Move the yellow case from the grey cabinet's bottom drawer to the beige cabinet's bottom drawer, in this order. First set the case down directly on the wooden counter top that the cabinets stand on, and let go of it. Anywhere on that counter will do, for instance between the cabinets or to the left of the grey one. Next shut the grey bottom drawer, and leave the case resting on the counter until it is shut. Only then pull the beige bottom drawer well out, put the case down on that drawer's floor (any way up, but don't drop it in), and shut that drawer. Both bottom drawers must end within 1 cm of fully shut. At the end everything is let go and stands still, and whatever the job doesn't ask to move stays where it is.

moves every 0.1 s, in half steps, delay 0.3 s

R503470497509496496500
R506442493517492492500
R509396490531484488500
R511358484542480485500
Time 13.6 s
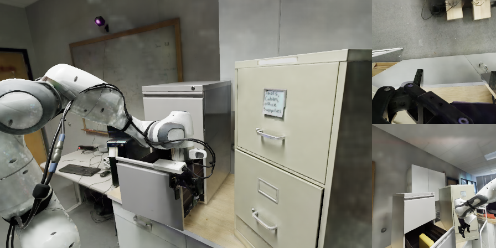C513 R495619423501599483426512566083e409509361

R503338488549478483500
R495334490551476482500
R468358518544478484500
R445386544539480487500
R430430567528484491500
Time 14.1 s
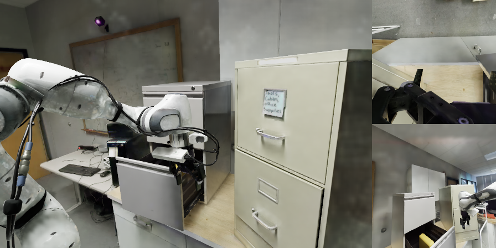C513 R500596422511599505420506560083e400510349

R427462579518486495500
R430480584513490498500
R449490566509496498500
R451492567509500498500
R450492571509500498500
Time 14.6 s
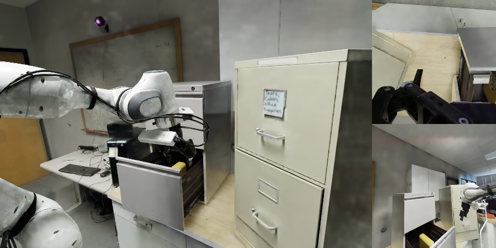C513 R490581432515596522414502552083e391514338

R443490579509500496500
R454492566509500498500
R453492568509500498500
R452492571509500498500
R447490582509500498500
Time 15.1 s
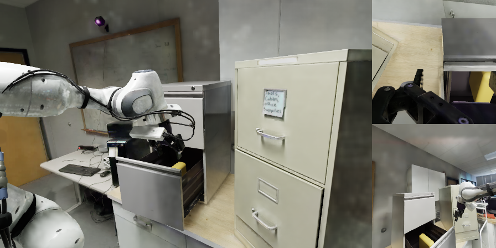C513 R480579444516595525413501550083e391514338

R456492571506500500500
R456490572506500500500
R457488577506500500500
R449484587508500500500
R459484576508500500500
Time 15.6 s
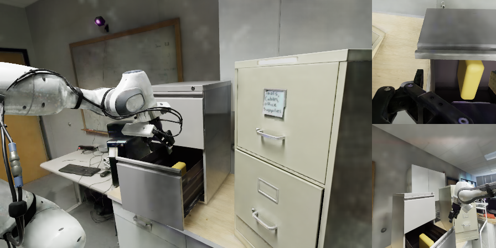C513 R471578455517594528413501549083e391514339

R458484579506500500500
R459484577506502500500
R459484577506502502500
R462484574506500502500
R472486561506500502500
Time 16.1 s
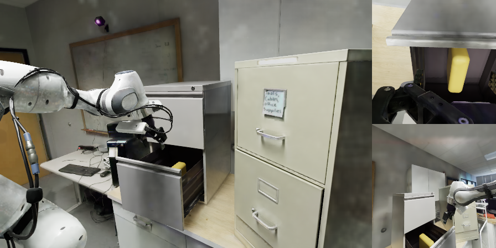C513 R462577467518593530412502548083e392513342

R477488551506500502500
R480488546506500502500
R481488542506500502500
R482488539505502504500
R483490537505502504500
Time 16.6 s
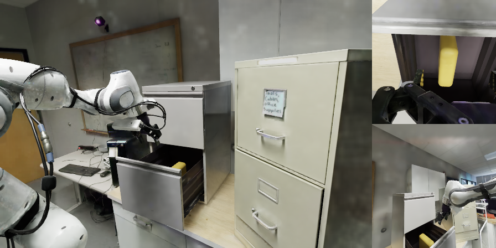C513 R457576475519593532412502548083e393511346

R484490535
R484490535
R485490535
R489490530
R493490525
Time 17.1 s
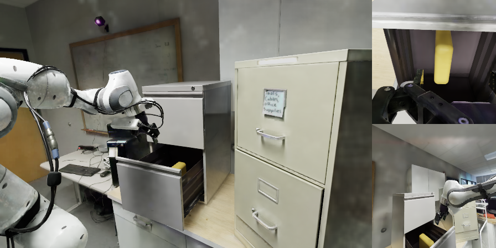C513 R454575478519593532412501548083e394511348

R494492521
R494492519
R494492519
R495492515
R497496512
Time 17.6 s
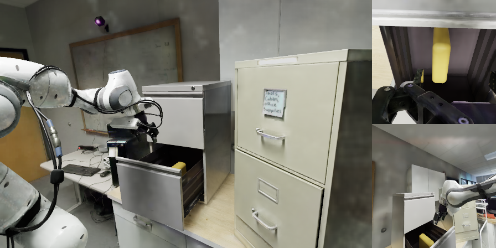C513 R453575480518593533412501548083e395511349

R498498506
hold
hold
hold
hold
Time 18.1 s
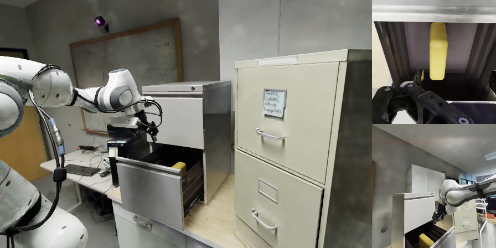C513 R453574482518592534412499548083e395510350

R509520511
R518542524498498499500
R527566537496500501500
R533582545
R538586549494500500500
R542586548494500500500
R544580548492500500500
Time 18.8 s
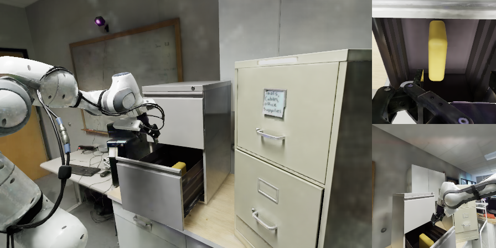C513 R455581487516593534412498548083e398509355

R549578548492500498500
R540552535495500496500
R542552535495500496500
R541554537495500496500
R546564543493500496500
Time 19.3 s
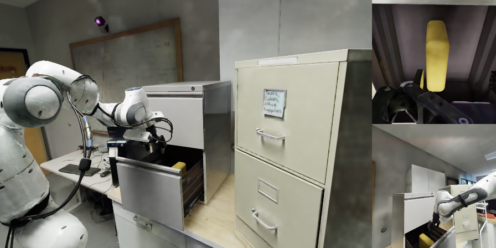C513 R460597496514594531412497548083e406509368

R539550532495500496500
R539554537495500496500
R538550534495500496500
R538548534495500496500
R535546531
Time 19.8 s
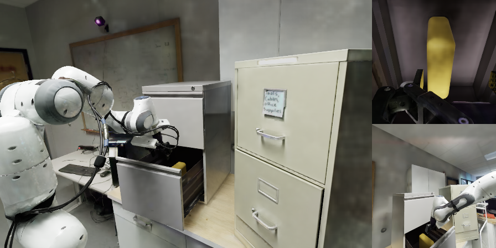C513 R464607502513595529412497548083e413510379

R533536524
R530528519497498497500
R527522514
R526516512
R524514509
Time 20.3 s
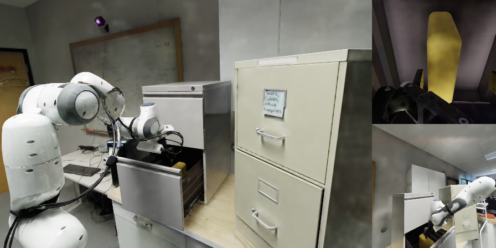C513 R467616508512595528413497548083e418513387

R522514509497498495500
R523514507497498495500
R523514507
R522510504
R521506500
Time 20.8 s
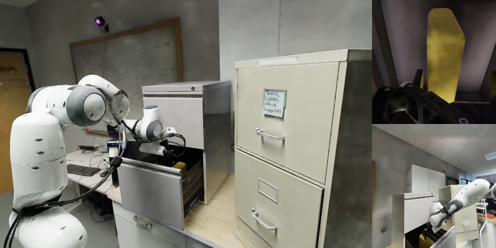C513 R469619510511596527412497548083e421514391

R518502497
R518498497
R516496494
R516496494
R514498496
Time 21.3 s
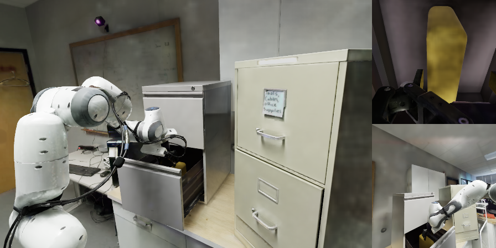C513 R470621512511596527412497548083e422515392

R507500496
hold
hold
hold
hold
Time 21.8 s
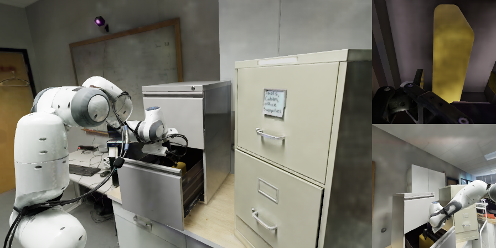C513 R472620511513596526412499548083e422515392

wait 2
R504522507
R508544517
R508544517
R509550519
R511546520
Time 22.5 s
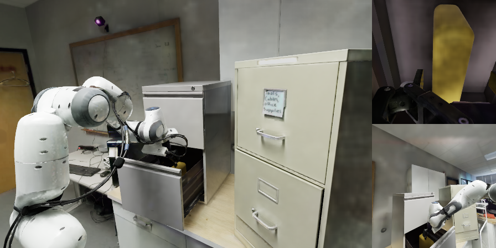C513 R472622511514596526412499548083e423516393

R511542520
R511536518
R511530514
R511524512
R510520509
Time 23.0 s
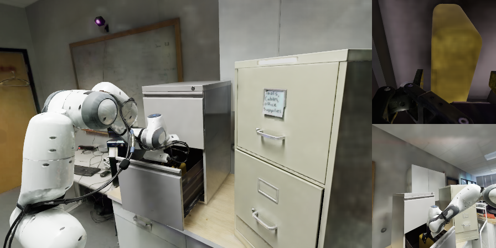C513 R472631514513596526412499548083e426518398

R510518509
R510518507
R510518507
R510514507
R509508505
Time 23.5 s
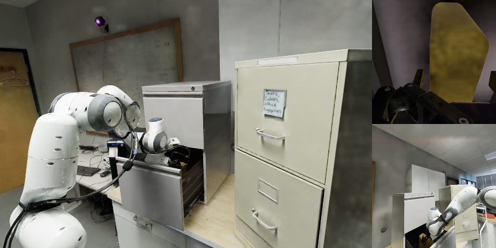C513 R473636515513596526412499548083e428520401

R509504505
R508500502
R508500502
R508500502
R506500502
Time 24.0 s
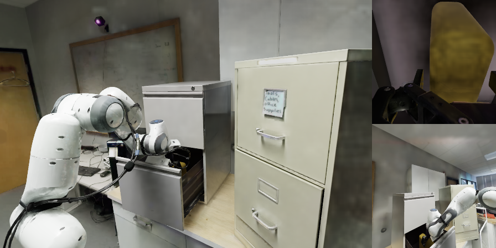C513 R473637516513596526412499548083e429521402

hold
hold
R497500503
hold
hold
hold
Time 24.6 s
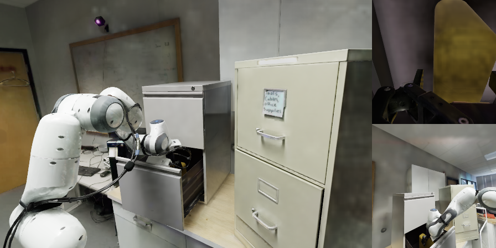C513 R474637516513596526412499548083e429521402

hold
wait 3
R498500499498500501460
R498500499498500501460
R498500499498500501460
R499500498498500501460
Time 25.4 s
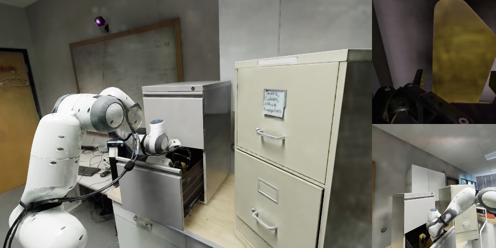C513 R474637516514596526412499548081e428521402

R497500497498500501460
R497500497498500501460
R497500497498500501460
R497500497
R497500497
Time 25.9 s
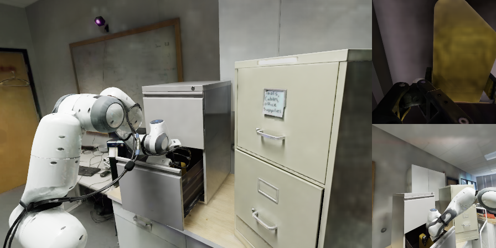C513 R475637516514596526412499548062e428522402

hold
hold
R493474488
R489446480
R476408460
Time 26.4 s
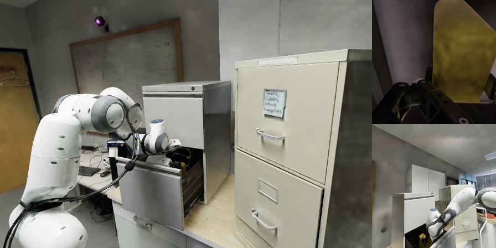C513 R474637516513596525412500548062e428521402

R469372443
R459372426505498497490
R454388409507498498490
R453414399505498497490
R464442417505496497490
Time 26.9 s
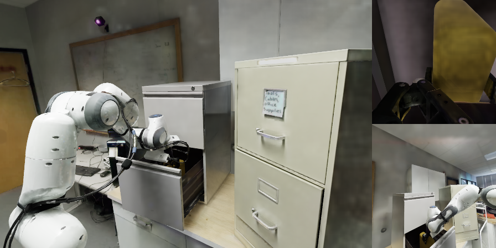C513 R471626512512597523413499549062e424518396

R466440425505496497490
R465430434505496497490
R460396457505498497490
R456366479507498498490
R444346505507498496490
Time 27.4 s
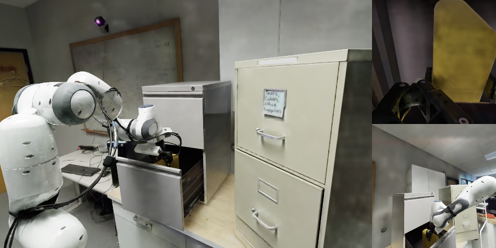C513 R464616499512597523413499549061e415511382

R435340523507500496490
R427342537507502498490
R425346543506504500490
R423356550506504500490
R419362555506506500490
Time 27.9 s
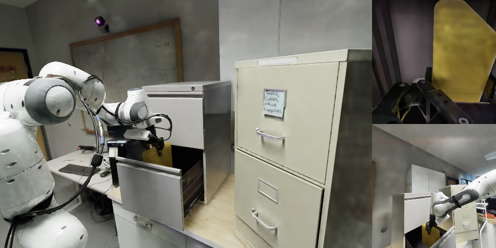C513 R453592499513596523412500548061e408509373

R420396558504506499490
R424428561505506497490
R430454563505504497490
R455472554503504497490
R455480555503504497490
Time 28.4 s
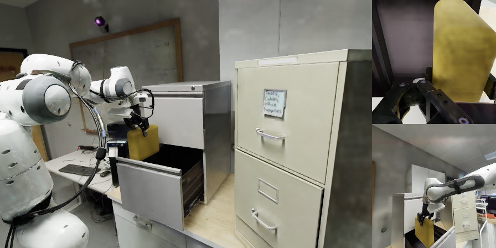C513 R435571506512596524414499550061e406509373

R450482556503506497490
R438482563506506495490
R449482554506504495490
R446486557505504497490
R445492559505506497490
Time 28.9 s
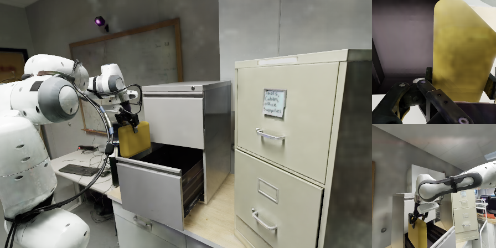C513 R423570513513596523415499552061e406510379

R439496566505506497490
R452494559505504497490
R455508562505506497490
R460520565505508497490
R458530571505508497490
